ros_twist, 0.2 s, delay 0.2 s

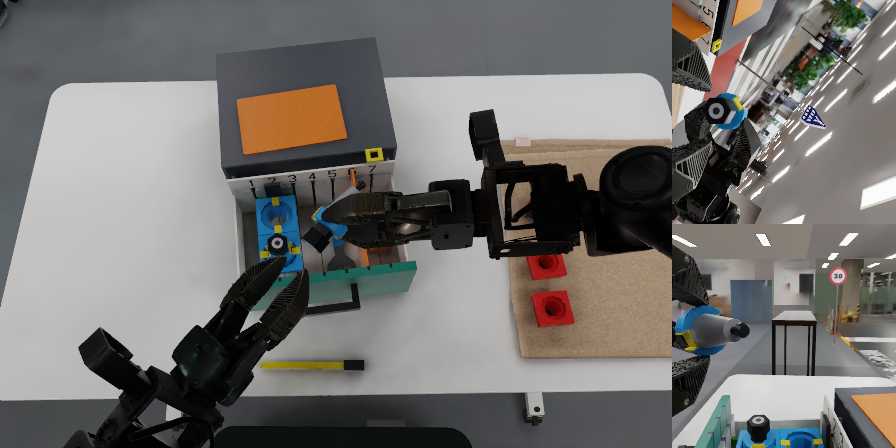R 420 7 265, 0 98 -19, 0 -19 -98, 46. L 367 52 261, 76 -63 11, -56 -57 60, 45. Camera 174 -3 850, 39 1 -92, 0 -100 -1

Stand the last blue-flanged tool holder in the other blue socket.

right_twist: {linear: {x: 0.000, y: -0.001, z: -0.004}, angular: {x: 0.00, y: 0.00, z: 0.00}}
right_gripper: {position: 0.000}
left_twist: {linear: {x: 0.063, y: -0.038, z: -0.010}, angular: {x: -0.13, y: 0.06, z: -0.03}}
left_gripper: {position: 0.046}
